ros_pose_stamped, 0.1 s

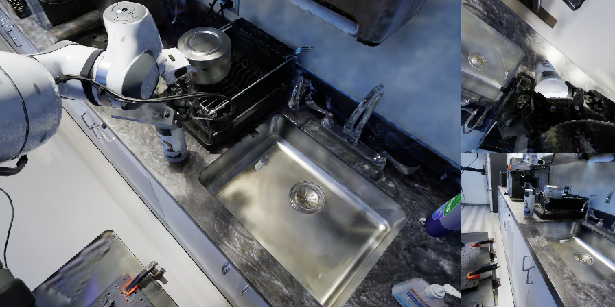R 485 275 175, 10 7 -99, -52 86 1, 75. Camera 227 -191 798, 40 36 -84, 68 -74 1
pose: {position: {x: 0.4850, y: 0.2747, z: 0.1748}, orientation: {x: -0.268, y: 0.961, z: 0.021, w: 0.059}}
gripper: {position: 0.0752}

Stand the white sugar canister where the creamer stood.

pose: {position: {x: 0.4841, y: 0.2732, z: 0.1715}, orientation: {x: -0.270, y: 0.960, z: 0.019, w: 0.068}}
gripper: {position: 0.0361}
